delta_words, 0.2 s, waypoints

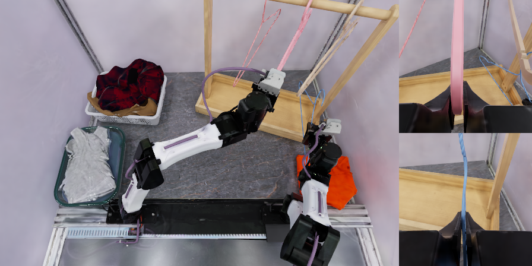R 397 773 459, 14 0 99, 99 0 -14, 4. L 212 601 501, 50 0 87, 87 1 -50, 7. Camera 967, -3 87 49, 100 4 0

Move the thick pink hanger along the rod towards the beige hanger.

R right 0 close 4 L right 3 down 2 away 3 tipaway 1 tipright 1 close 7
